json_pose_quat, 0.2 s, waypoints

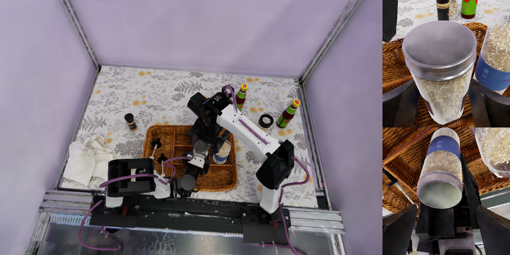R 215 -35 177, 3 1 -100, -49 -87 -2, 77. L 222 -29 95, 95 -31 -1, -31 -95 -1, 59. Camera -156 2 990, 49 2 -87, 6 -100 2
{"right": {"position": [0.215, -0.035, 0.177], "rotation": [0.008, -0.968, 0.252, -0.013], "gripper": 0.077}, "left": {"position": [0.222, -0.029, 0.095], "rotation": [0.105, 0.700, -0.113, 0.697], "gripper": 0.059}}

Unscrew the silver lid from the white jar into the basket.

{"right": {"position": [0.221, -0.032, 0.187], "rotation": [0.034, -0.884, 0.466, -0.011], "gripper": 0.079}, "left": {"rotation": [0.105, 0.700, -0.114, 0.697], "gripper": 0.018}}
